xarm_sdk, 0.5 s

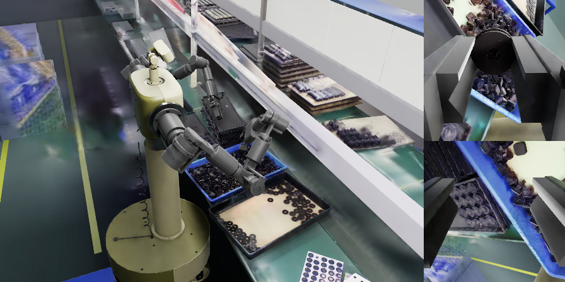R 389 -112 185, -1 62 -79, -42 -72 -56, 48. L 354 108 226, -10 -86 -51, -64 -34 69, 22. Camera -334 -1516 1267, 31 77 -56, 93 -37 0
right.set_servo_cartesian([389.1, -112.4, 185.0, -144.7, 15.3, -19.6])
right.set_gripper_position(521)
left.set_servo_cartesian([354.2, 108.2, 225.8, 126.5, -31.1, -27.3])
left.set_gripper_position(246)

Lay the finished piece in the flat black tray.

right.set_servo_cartesian([386.0, -35.7, 90.7, -179.0, 0.0, -9.9])
right.set_gripper_position(525)
left.set_servo_cartesian([323.3, 296.2, 210.6, 152.6, -10.8, -37.8])
left.set_gripper_position(200)
